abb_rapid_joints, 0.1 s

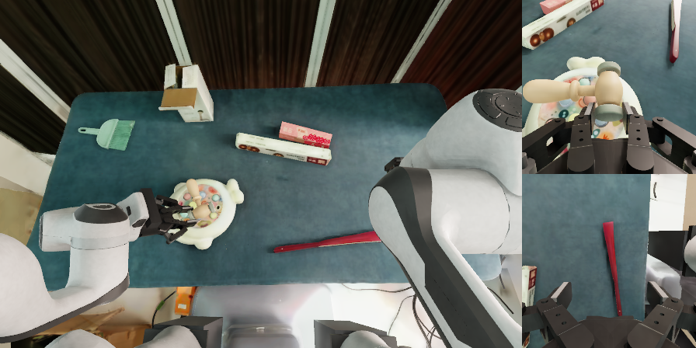R joints 0 -40 1 -154 0 113 45, 328 -248 301, -2 -1 -100, -100 -2 2, 85. L joints -29 -11 45 -166 -71 141 98, 350 227 115, 30 -64 -71, -90 -44 2, 31. Camera 150 7 871, 40 3 -92, 2 -100 -2
T_ROB_R: MoveAbsJ [0.1,-39.7,0.9,-154.2,-0.2,113.2,44.8], vmax, fine, tool0;
T_ROB_R: g_MoveTo 84.9;
T_ROB_L: MoveAbsJ [-28.9,-11.3,45.5,-165.5,-70.6,141.5,98.0], vmax, fine, tool0;
T_ROB_L: g_MoveTo 31.1;

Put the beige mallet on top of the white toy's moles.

T_ROB_L: MoveAbsJ [-29.2,-10.5,45.8,-164.9,-71.1,140.6,99.1], vmax, fine, tool0;
T_ROB_L: g_MoveTo 0.2;
